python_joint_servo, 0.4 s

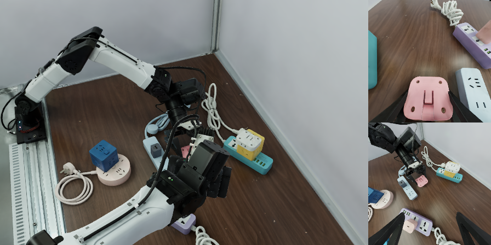R joints 27 100 83 -26 -25 -17, 401 -120 203, 40 66 -63, 83 -56 -5, 92. L joints -26 137 104 -27 41 44, 447 59 34, 5 -75 -66, -99 -12 7, 65. Camera 185 -572 896, 24 64 -73, 94 -35 0
right.servo_j([0.468, 1.750, 1.448, -0.457, -0.430, -0.301])
right.gripper.move(0.092)
left.servo_j([-0.455, 2.396, 1.809, -0.471, 0.708, 0.770])
left.gripper.move(0.065)

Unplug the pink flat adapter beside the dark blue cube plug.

right.gripper.move(0.093)
left.servo_j([-0.443, 2.454, 1.832, -0.378, 0.801, 0.827])
left.gripper.move(0.024)
